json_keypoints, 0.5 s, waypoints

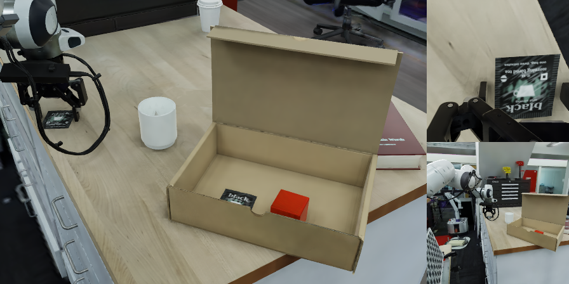R 528 565 2, -1 -1 -100, -74 67 0, 83. Camera 196 -361 590, 54 61 -58, 75 -66 0
{"arm": {"points": [528.8, 566.2, 121.9, 566.3, 530.7, 1.9, 490.0, 600.2, 2.0]}}

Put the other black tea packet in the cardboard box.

{"arm": {"points": [527.1, 566.0, 124.5, 564.5, 531.0, 4.4, 488.1, 600.1, 4.6]}}
